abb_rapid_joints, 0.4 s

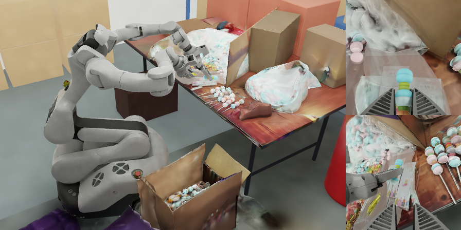R joints 53 -47 -102 -136 158 16 -45, 504 133 751, 50 58 -64, 11 -78 -62, 25. L joints -12 66 54 -104 -121 57 50, 650 273 646, 59 -8 -80, -13 -99 1, 25. Camera 165 -1605 1674, 11 82 -56, 99 -13 0
T_ROB_R: MoveAbsJ [52.6,-46.9,-102.3,-136.4,157.8,16.4,-45.1], vmax, fine, tool0;
T_ROB_R: g_MoveTo 25.2;
T_ROB_L: MoveAbsJ [-12.2,66.2,53.8,-103.9,-121.2,56.7,50.2], vmax, fine, tool0;
T_ROB_L: g_MoveTo 25.3;

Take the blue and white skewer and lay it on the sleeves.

T_ROB_R: MoveAbsJ [52.7,-46.8,-102.4,-136.4,157.8,16.5,-45.1], vmax, fine, tool0;
T_ROB_R: g_MoveTo 26.5;
T_ROB_L: MoveAbsJ [-12.4,66.0,54.0,-103.9,-121.2,56.9,50.6], vmax, fine, tool0;
T_ROB_L: g_MoveTo 41.7;
